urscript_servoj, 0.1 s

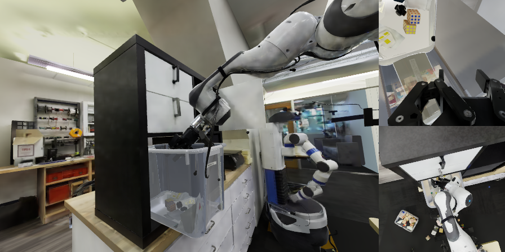R joints 6 30 -5 -96 70 151 -49, 799 64 287, 60 43 -68, -9 87 48, 59. Camera 382 513 379, 56 -82 7, -82 -57 -6
servoj([0.1034, 0.5154, -0.0871, -1.6776, 1.2151, 2.6437, -0.8594])
rq_move(85)

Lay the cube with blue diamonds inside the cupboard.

servoj([0.1152, 0.6621, -0.0889, -1.5464, 1.2404, 2.7162, -0.7218])
rq_move(88)
